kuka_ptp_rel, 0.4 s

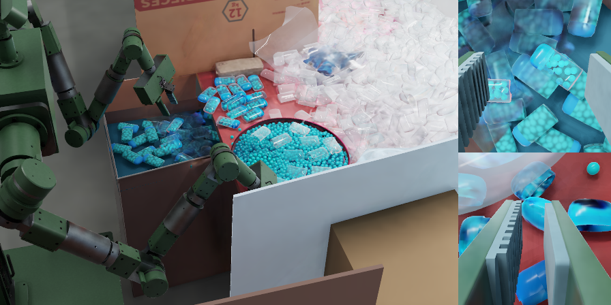R joints 138 -86 -99 -92 -3 103 19, 633 -318 62, 61 -16 -78, -25 -97 0, 11. L joints -103 -112 115 -132 27 132 33, 416 266 18, 33 -6 -94, -61 -77 -16, 49. Camera 173 -1547 1461, 17 72 -67, 97 -24 0

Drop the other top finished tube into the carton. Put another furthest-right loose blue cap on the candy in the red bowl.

R: PTP_REL {A1 -0.11, A2 1.07, A3 0.82, A4 -0.09, A5 3.24, A6 -0.37, A7 -3.35}
R: GRIP(34.7)
L: GRIP(48.4)
